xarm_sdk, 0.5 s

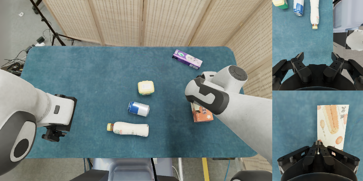R 527 -320 65, -1 6 -100, 11 -99 -6, 1. L 330 252 301, -1 0 -100, -100 1 1, 85. Camera 263 -1 839, 36 2 -93, 8 -100 1
right.set_servo_cartesian([526.7, -319.6, 64.9, -176.7, 0.0, 6.6])
right.set_gripper_position(15)
left.set_servo_cartesian([330.3, 251.7, 301.4, 179.6, -0.2, -90.5])
left.set_gripper_position(849)

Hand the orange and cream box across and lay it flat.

right.set_servo_cartesian([524.0, -295.5, 56.1, -191.0, 0.1, 6.5])
right.set_gripper_position(4)
